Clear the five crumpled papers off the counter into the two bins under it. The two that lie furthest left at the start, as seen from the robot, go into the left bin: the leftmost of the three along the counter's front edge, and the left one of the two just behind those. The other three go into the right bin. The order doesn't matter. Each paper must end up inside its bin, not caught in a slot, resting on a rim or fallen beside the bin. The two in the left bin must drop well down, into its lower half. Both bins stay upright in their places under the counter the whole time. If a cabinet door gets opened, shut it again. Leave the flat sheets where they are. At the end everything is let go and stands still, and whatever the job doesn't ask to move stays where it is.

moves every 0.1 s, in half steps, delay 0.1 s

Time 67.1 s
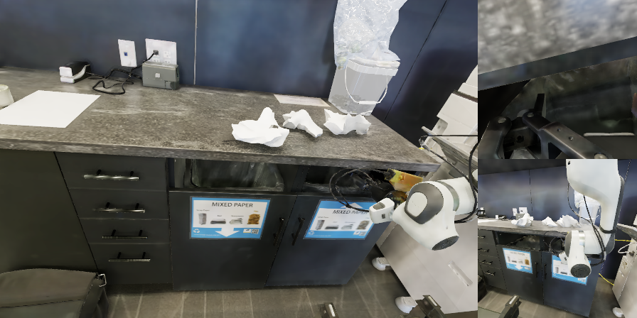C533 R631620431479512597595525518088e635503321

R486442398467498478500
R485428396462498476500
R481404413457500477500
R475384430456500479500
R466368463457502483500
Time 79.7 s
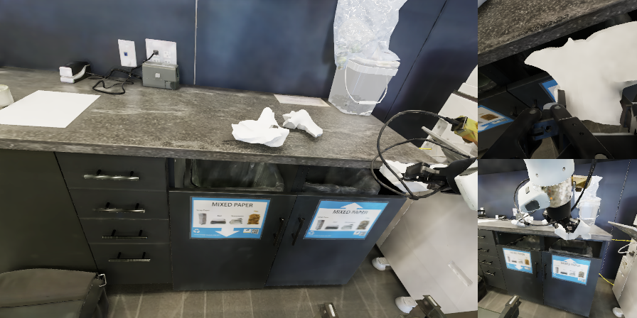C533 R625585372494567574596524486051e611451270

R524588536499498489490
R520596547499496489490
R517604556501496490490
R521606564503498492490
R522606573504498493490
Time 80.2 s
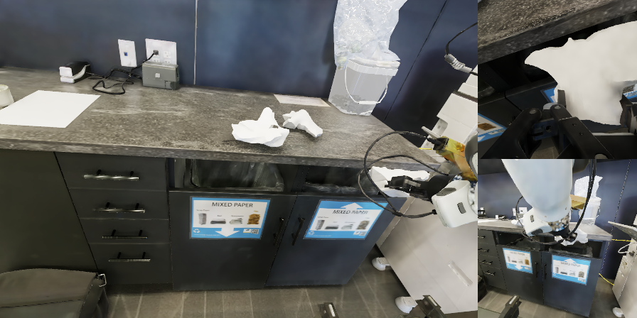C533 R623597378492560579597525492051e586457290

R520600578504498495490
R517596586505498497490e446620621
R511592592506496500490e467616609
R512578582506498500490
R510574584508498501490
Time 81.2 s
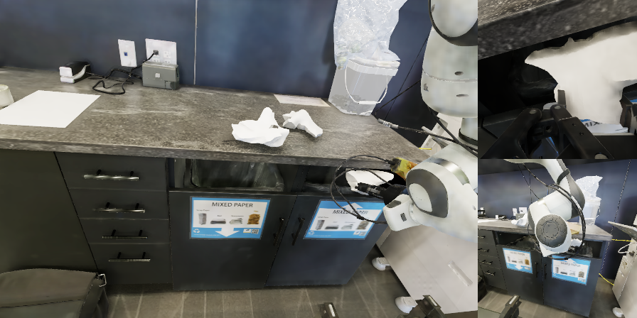C533 R621617403489548587597524499051e574484318

R500552580508494501490
R496554587510494501490e540568549
R496552575508494501490e549556544
R499550578510496501490
R504544575509496503490
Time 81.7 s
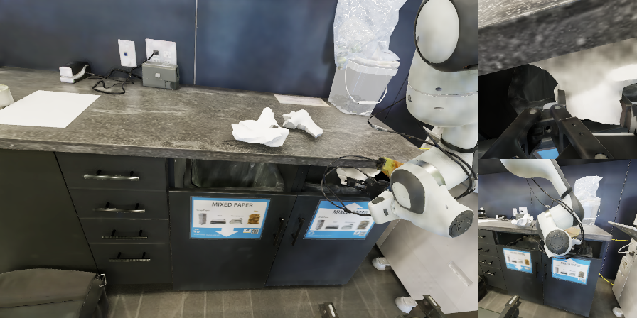C533 R619620416486541590597524504051e578491324

R500542574509496503490e549556536
R499542554506496502490e549544529
R499542548
R502540543502498501490
R501538540501498503490
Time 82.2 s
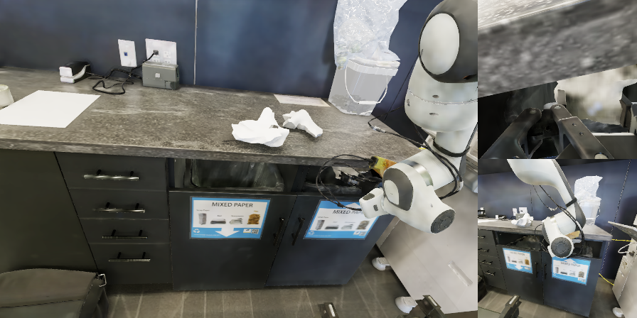C533 R618622426484534593597524508051e585495328

R498540537e546534520
R497540533499498502490e553530518
R503540528
R507536528499498502490
R504536527
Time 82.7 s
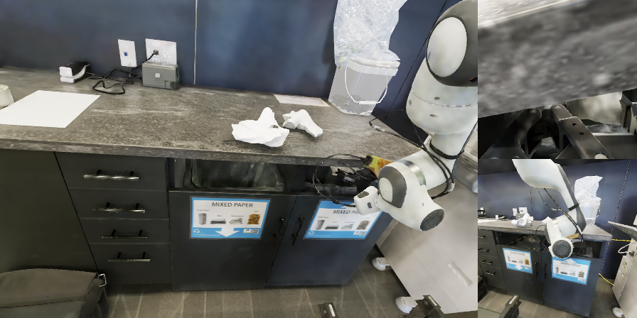C533 R617622432484531594597524509051e590497329

R499540523496496501490e546528513
R497542516495496503490e542526512
R501540511495496503490
R506536506493496502490
R503534505493496502490
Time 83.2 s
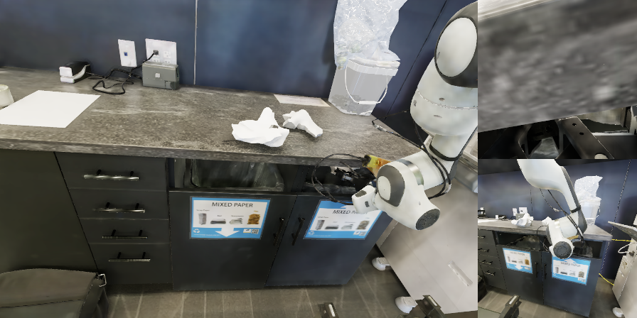C533 R617623434484529594597524509051e594498330

R499534504493496502490
R499530504495498503490
R501524503
R501516503
R501506503
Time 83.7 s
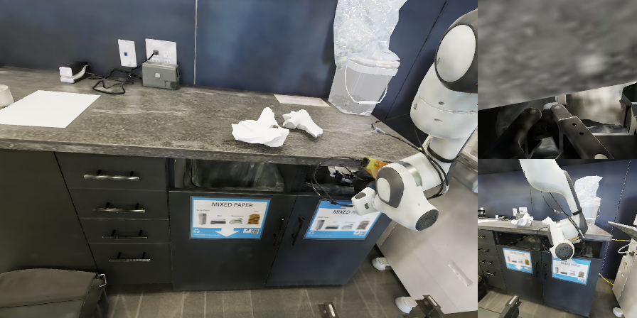C533 R617627435483531593597524510051e596500331

hold
R500496500
R499494497
R499496497
R499496497
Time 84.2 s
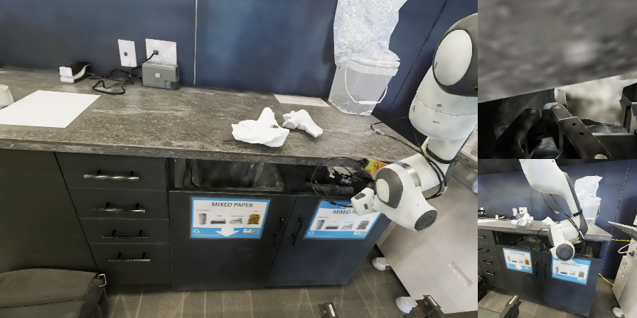C533 R618628435482531593596525510051e596501331

R499496497
R499496497
R499496497
R499496497
R499496497500500500538
R499496497500500500538
R499496497500500500538
R499496497500500500530
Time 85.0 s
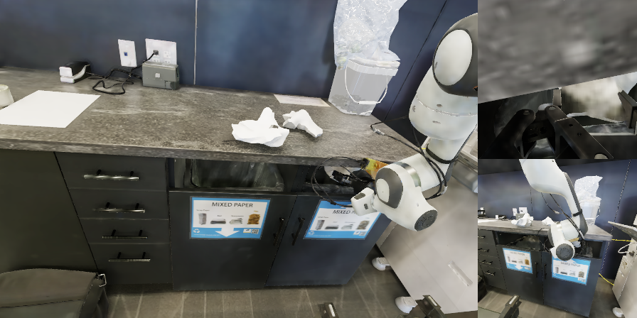C533 R618628435482531593596525510064e596501331

R499496496498500499521
R499496496498500499511
R499498496
R499498497
hold
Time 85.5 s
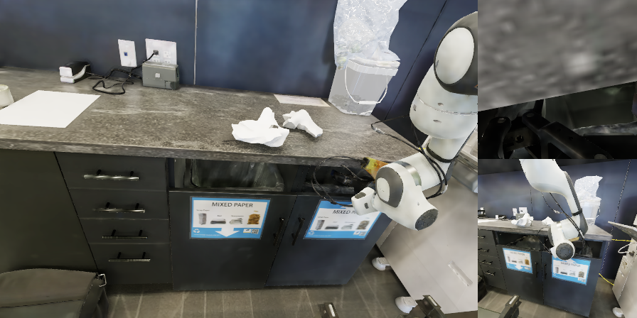C533 R618627435483532593596525510089e596501331

hold
hold
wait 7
R483492482502494494500
R467482466503488491500
R450470447507484485500
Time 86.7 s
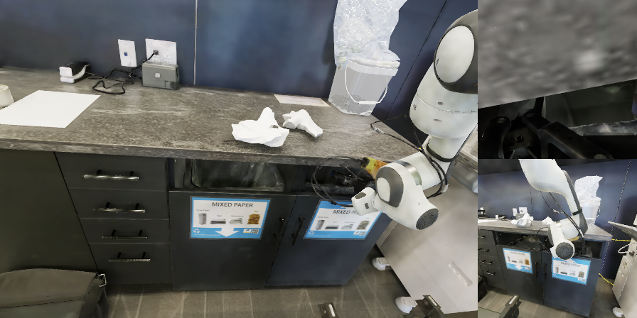C533 R617627434482533593596524511089e596500331

R440458435510480482500e507440473
R436450428511480479500e511432468
R455456445511486485500
R457452447513486486500
R451450444513484486500
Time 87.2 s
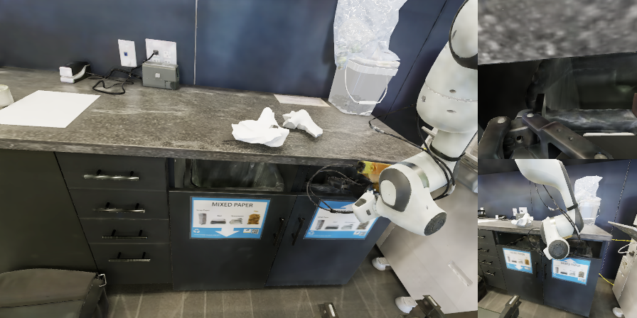C533 R607623424474534591596515522089e594492327

R443450437514482484500
R454458449513486486500e520454473
R448454449513486486500e519452468
R446450446514484484500
R444446441516482484500
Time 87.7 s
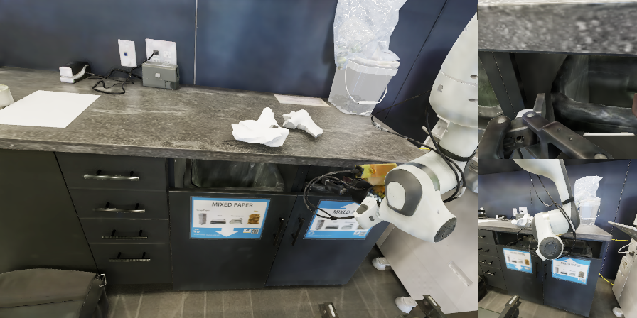C533 R598619415469533589595507531089e594485323

R459452452515486488500
R441440449517482482500
R422428442520474477500
R400410445522468474500e495428435
R391398453525464470500e494422424
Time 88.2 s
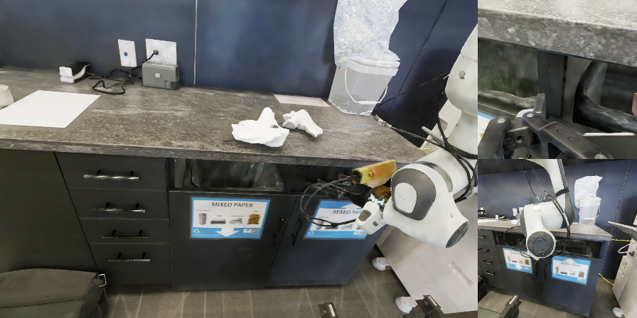C533 R586611403460532586590494544089e593476316

R394390471525464468500
R401392481525464468500
R405398493526464467500
R408404498528464467500
R411412502528466467500
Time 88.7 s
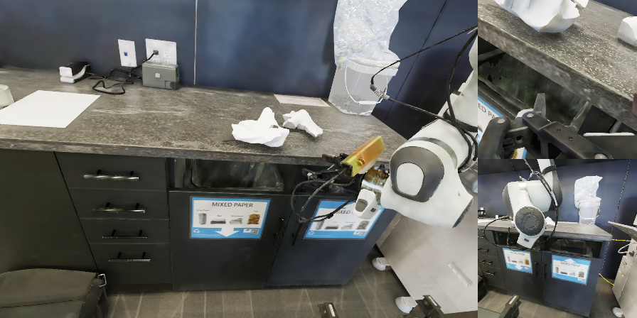C533 R566594399445529578573472562089e591465304

R415420503530466468500
R418424504530468466500
R421426509532468467500
R446446511525478477500
R468466514516486484500
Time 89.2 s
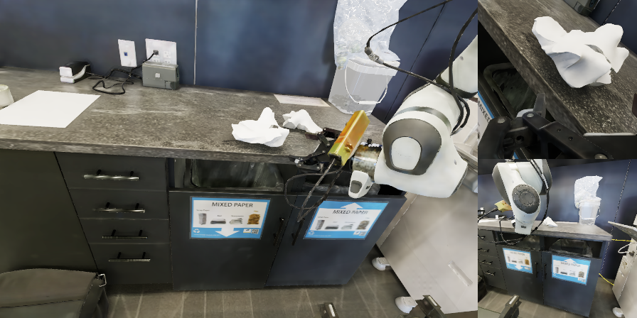C533 R550580397434528570552450569089e589458295

R489486513510494491500
R497496514506498494500
R497498514506498496500
R497498516506498496500
R497498514505498497500
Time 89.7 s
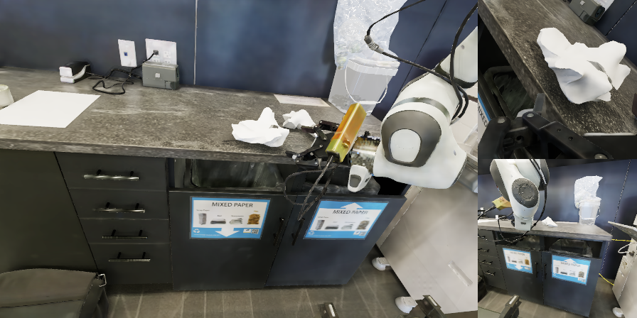C533 R548577397433528568547446569089e589457292

R498500512
R501504509
R502508507
R503508505
R501506503
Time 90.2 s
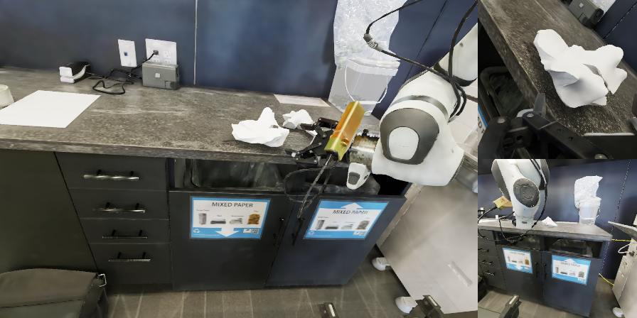C533 R548576399432528568546444569089e589457293

hold
hold
hold
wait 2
R481504519495500496500
R467508535492502491500
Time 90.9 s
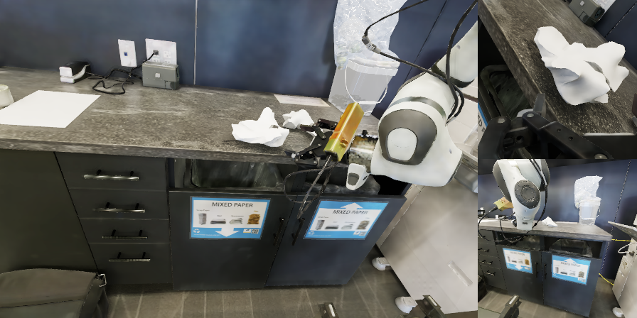C533 R548577399432528568546444569089e589458293

R459512545489502490500
R457516547492502493500
R461520540492502497500
R470524534494504500500
R478524528494506500500
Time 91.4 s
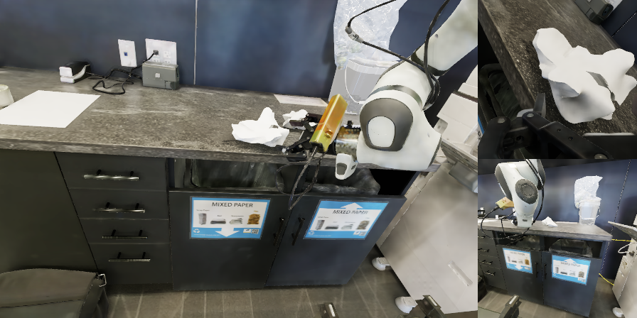C533 R541578406433533566542443571089e586459296

R481520525496506501500
R483514524496506501500
R484512522496506501500
R485510520496506501500
R483510520496506501500
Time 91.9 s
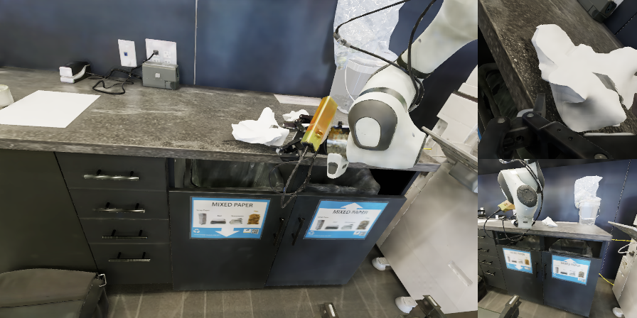C533 R538581409433533566541443571089e584462300

R487508514496506501500
R490506509495506503500
R496504507495506503500
R496502505497506503500
R496502505497506501500
